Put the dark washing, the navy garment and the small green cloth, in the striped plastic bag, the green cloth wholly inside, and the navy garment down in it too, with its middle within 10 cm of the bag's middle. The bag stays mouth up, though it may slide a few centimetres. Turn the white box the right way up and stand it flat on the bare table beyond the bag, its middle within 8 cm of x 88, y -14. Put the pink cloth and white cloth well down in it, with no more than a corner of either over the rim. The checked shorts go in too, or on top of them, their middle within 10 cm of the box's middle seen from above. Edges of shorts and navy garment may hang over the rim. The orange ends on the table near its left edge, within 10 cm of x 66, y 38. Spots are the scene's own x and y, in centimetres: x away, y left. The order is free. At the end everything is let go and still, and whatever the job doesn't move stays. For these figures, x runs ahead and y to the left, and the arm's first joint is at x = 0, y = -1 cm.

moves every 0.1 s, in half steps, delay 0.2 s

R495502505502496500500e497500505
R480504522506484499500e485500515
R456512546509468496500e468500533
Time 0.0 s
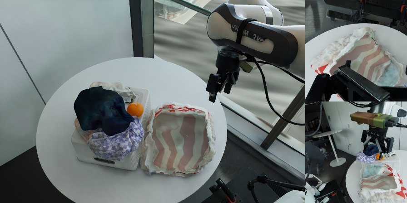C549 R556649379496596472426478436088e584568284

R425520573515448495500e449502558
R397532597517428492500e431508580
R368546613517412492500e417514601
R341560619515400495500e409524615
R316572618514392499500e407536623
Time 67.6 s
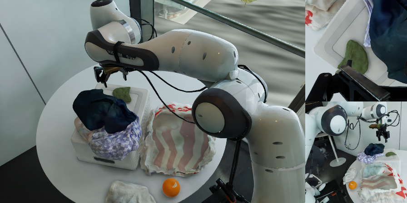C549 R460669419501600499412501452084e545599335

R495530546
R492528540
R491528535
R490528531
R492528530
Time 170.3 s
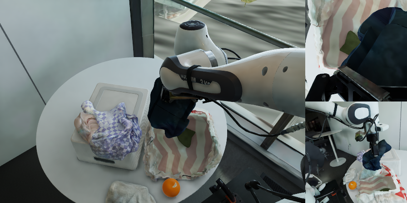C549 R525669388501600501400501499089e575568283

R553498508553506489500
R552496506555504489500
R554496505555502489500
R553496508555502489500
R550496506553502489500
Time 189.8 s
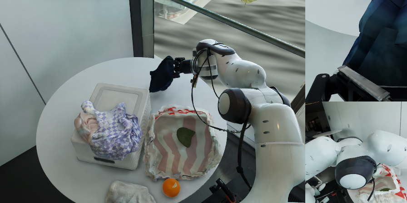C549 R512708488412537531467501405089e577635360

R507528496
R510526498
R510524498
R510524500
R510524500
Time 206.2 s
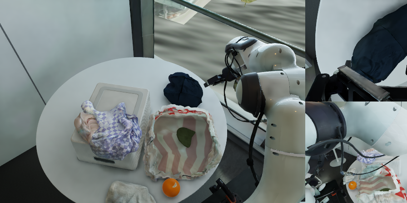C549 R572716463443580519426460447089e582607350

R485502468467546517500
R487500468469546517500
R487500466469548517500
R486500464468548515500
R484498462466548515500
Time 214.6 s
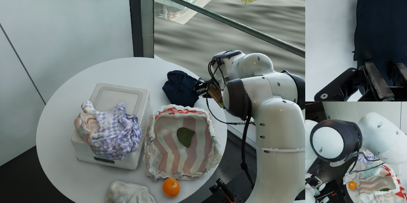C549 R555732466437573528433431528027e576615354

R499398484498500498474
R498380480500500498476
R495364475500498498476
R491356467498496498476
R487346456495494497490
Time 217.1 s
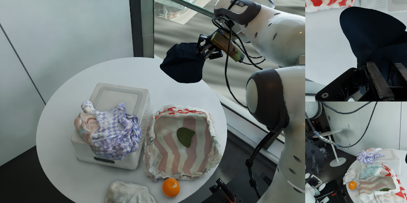C549 R548659452448584516419446523024e573580323

R500502498
hold
R498504502
R501502504
R501500504
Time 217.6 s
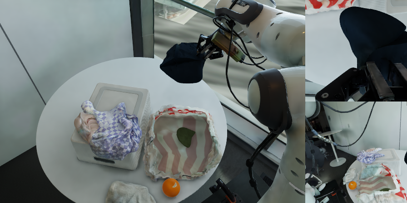C549 R548658450448584515419446523024e573579322

R501500506
R501500504
R501500504
R501500504
R501500504
R501500504
R501500504
R501500504
R501500504
R499500476500498500490
R499498447500496498490
R497498417497494496490
R494494393497494496490
R493492389500494498490
R494490383500494498490
R495492378500494498490
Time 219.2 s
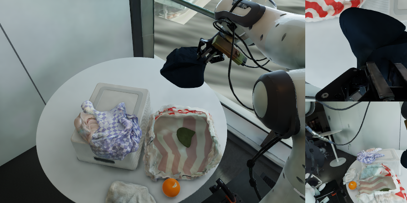C549 R548659442450585513417448522024e574576317

R496494382500496498490
R494496383499496496490
R494496381499496496490
R493496385497496496490
R491494386500496498490
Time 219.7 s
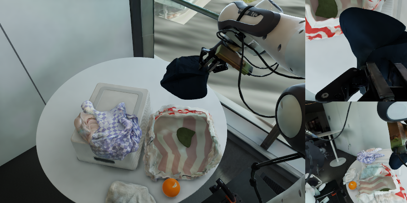C549 R548658423452587509415451519024e578570300

R491494386500496498490
R492494391500496498490
R491494389499496496490
R493494387
R494494391499496496490
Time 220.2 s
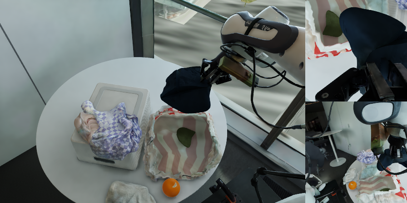C549 R547657407453588506413453517024e583568287

R495494389
R499494388499496496490
R500494392
R500504390496496493490
R499512388494496489490
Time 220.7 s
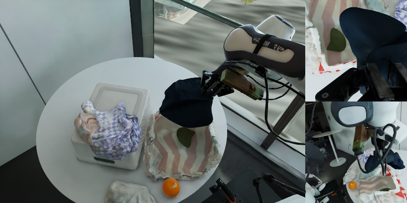C549 R545657390455589503412455514024e587568271

R501516404493496487490
R501530424490498484490
R503538444490498484490
R502544459488500482490
R504538471491500486490
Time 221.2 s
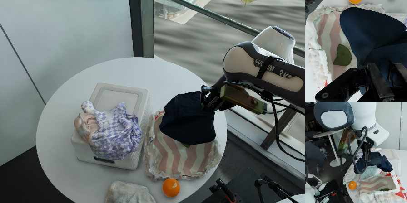C549 R544660374461592499409461513024e589571259

R504532481491500488490
R506528489494500489490
R505526493494500489490
R505526495494502489490
R504526497494502489490
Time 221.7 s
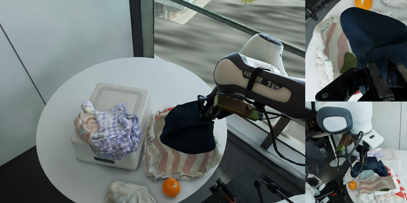C549 R544666369468595494406469513024e588571259

R504526497494502491490
R504526499494500491490
R504520501496500493490
R505514503497502495490
R505508505
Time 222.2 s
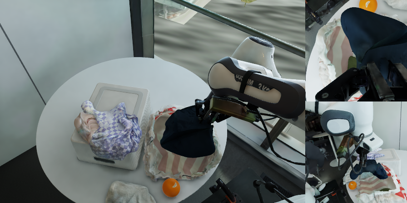C549 R543670368472596491405474514024e587570261

R505504505
R505502505
R505502505
R503502505
R501502504
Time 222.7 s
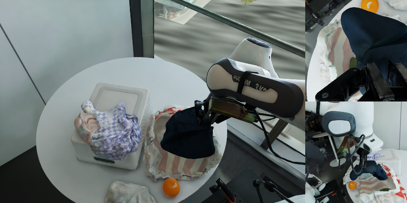C549 R544671368473596490404475515024e586570262

R501500504
hold
R498498502
R498496502
hold
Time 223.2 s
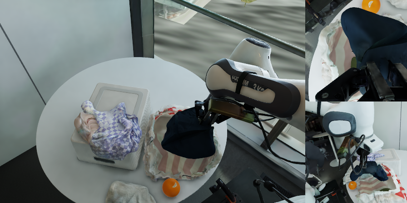C549 R544671368474596490404476515024e585570262

hold
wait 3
R498524498
R498548498
R496576499
R493594497
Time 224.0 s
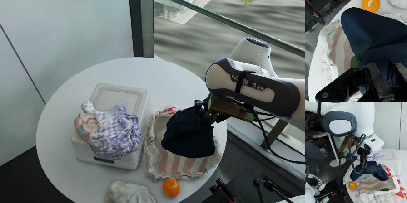C549 R544672368474596490404476515024e585569263

R489602498
R485600499
R484594503503496504490
R484590510505496505490
R483584516507496505490
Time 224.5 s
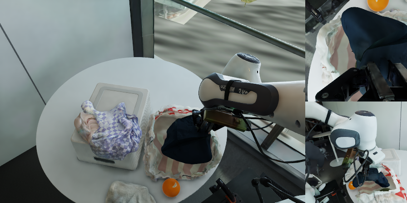C549 R544687369476597490404478517024e582568272

R484578520509496504490
R484576524509496502490
R485574526509496502490
R484570524511498502490
R486566523511498502490
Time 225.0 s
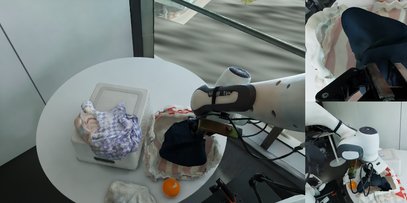C549 R542701373476597493404477515023e578568284

R489548515509498502490
R490542510508496500490
R489538508508496500490
R489532506507496503490
R491532504506496501490
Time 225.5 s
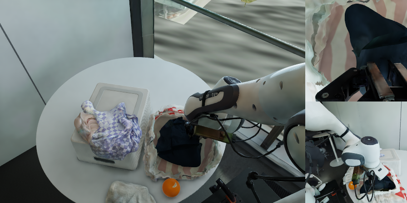C549 R541711377476597498404477514023e575569294

R493530504506498501490
R495530503506498501490
R494530501506498501490
R496530501506496501490
R496530501506496499490
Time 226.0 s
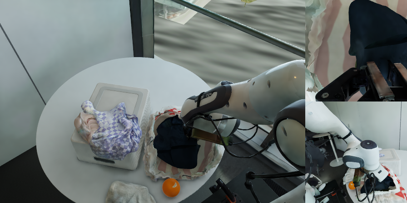C549 R539716379476597501404476514023e572570299

R498524500
R500518498504498499536
R500512498504498499536
R501508496502498500536
R501508496502498500533
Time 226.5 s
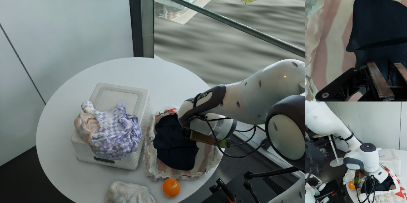C549 R539719379476597503404476513025e571571302

R501506496502498502524
R501504496502498502515
R503504495502498500506
R505502495
R505500495
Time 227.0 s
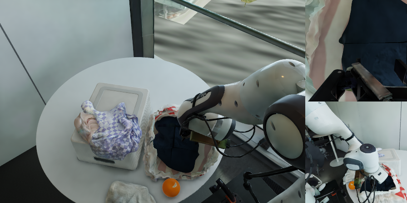C549 R538720379476597503404475512059e570571302

R505500495
R505498497
R504498497
hold
hold
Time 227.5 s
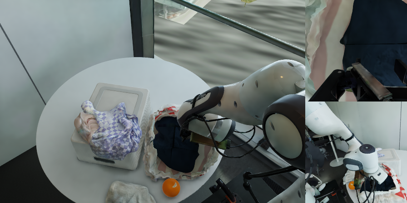C549 R539720379476597504404476512059e570571303

R500496500
R500496500
R500496500
R500496500
hold
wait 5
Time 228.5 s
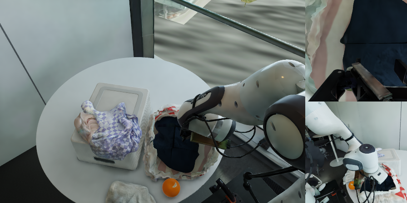C549 R539720379476597504404476511059e571571302

hold
R500474500
R500446498
R497404496
R496372493
R483352495499502504500
R473346499499500504500
R443364512497494507510
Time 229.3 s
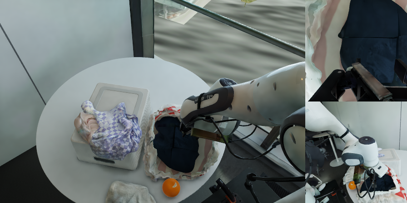C549 R538709380477597504403477509059e574569293

R417386523495490507510
R405422532495488507515
R399454537493488506507
R397476538493488506506
R394488540491488506506
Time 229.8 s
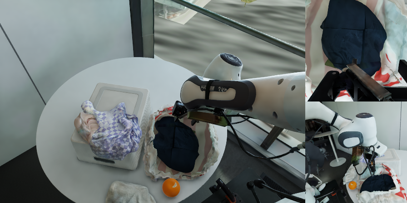C549 R527685382472596504404472503073e579567280

R390492543491488508506
R388494543489488508505
R387496546492488510500
R385496546492488510500
R385498544492486510500
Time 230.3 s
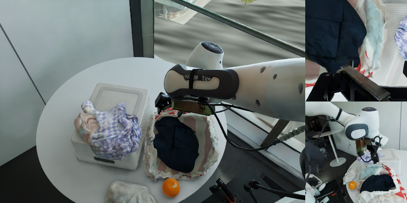C549 R511680386469595501405469495082e575568287

R385500544492484512506
R383502545492484512506
R383504545492484512500
R384508542492484512500
R390510541492486512500
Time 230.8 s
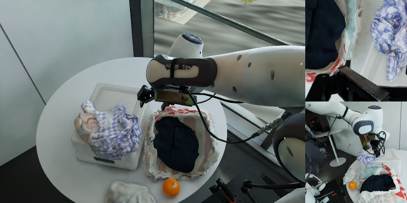C549 R494677392465594498407465487089e569570296

R399512537492486512500
R413512532492488510500
R432512526491490508500
R439510521493492507500
R444510518493494507500
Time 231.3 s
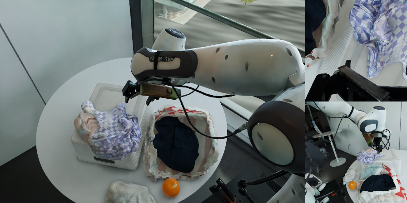C549 R480677397462592495410461480088e563573305

R448508515493494507500
R451510512493494507500
R455510511493494507500
R457510511493496507500
R457510511491496508500
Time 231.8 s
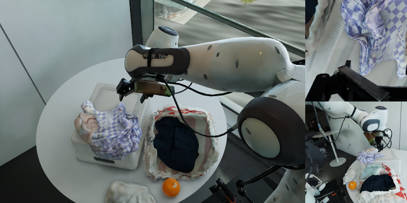C549 R474677400461592494411460478088e560575309

R459510509491496506500
R465512507493496506500
R469512506493496506500
R474512503493498506500
R476512503493498506500
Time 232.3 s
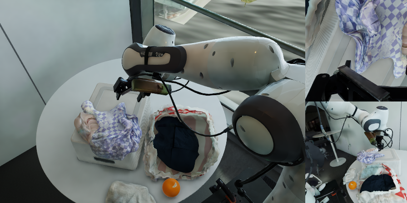C549 R471676401460591493412459477088e559576311

R478512502493498506500
R478512502493498506500
R480512504495498503500
R487510505
R493504504
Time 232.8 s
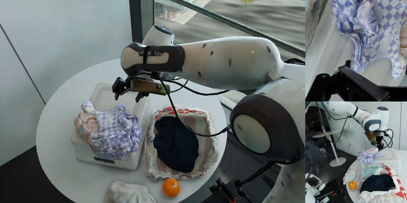C549 R469677401458590491413457477088e558577312

hold
R504496501
R506494499
R505496497
R503498495
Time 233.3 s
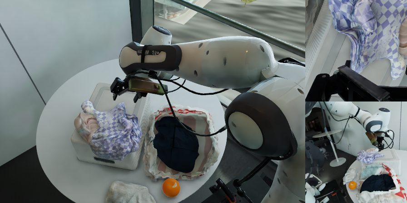C549 R467678402458590489413456477088e557578315

R503498495
R503498495
R503498495
R505498495
R505498495
R505498495
R505500495
R504502497
R504502497
hold
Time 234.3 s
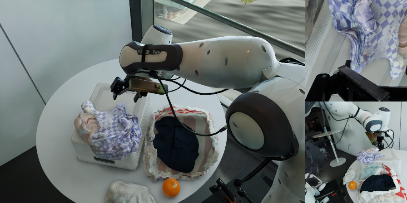C549 R468678402458590489413456477088e557578314

hold
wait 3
R493522497
R488544490
R480568484
R474580483
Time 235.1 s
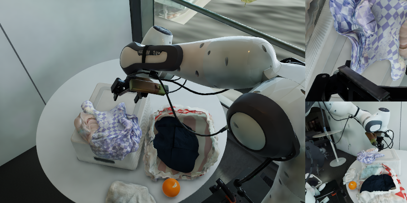C549 R468679401458590489413457477088e557578314

R473570489
R473564497
R474556503
R477548507
R477544507
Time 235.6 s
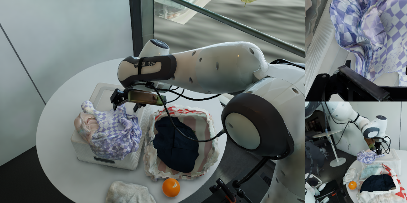C549 R467689397459591489412458477088e555579316

R477540509
R479534508
R479532508
R479530508
R479530508
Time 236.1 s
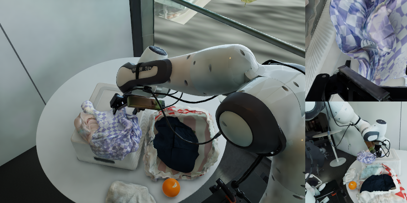C549 R465695396459591489412457477088e554581318

R479528508
R481522508501500504460
R481516508501500504460
R481512508503500504460
R484510510502500502460
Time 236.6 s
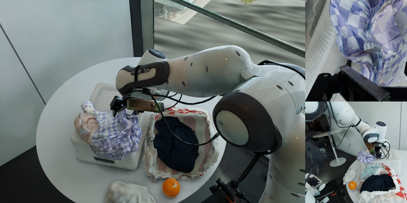C549 R465698396459590489413457477081e553582319

R484510510502500502460
R485510507500500502460
R488508509500500502460
R491504508500500502463
R497508505500500500472
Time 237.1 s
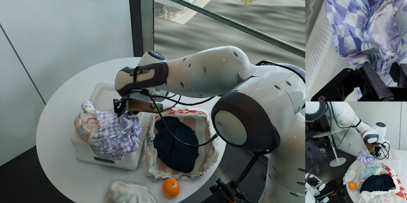C549 R463699397458590489413457477033e552583320

R500508502500500500479
R500508502500500498481
R502506500500500498481
R502506500500500498482
R502506500
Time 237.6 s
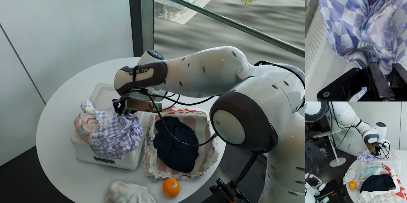C549 R462699398457590490413456477019e552584320

R502504500
R502504498
R504504497
R504504497
R504504497
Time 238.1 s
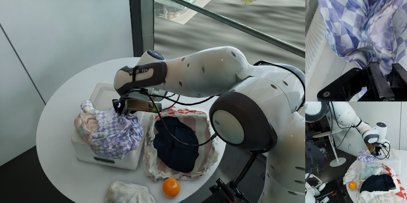C549 R462699398457590490413456477018e551584320

R504504497
R504504497
R504504497
R504504497
R504504497
R504502497
R504472497
R504442497500502498490
R504396497
R507352494499506496490
R511316492499506496490
R516348487499506496490
R519346484499506496490
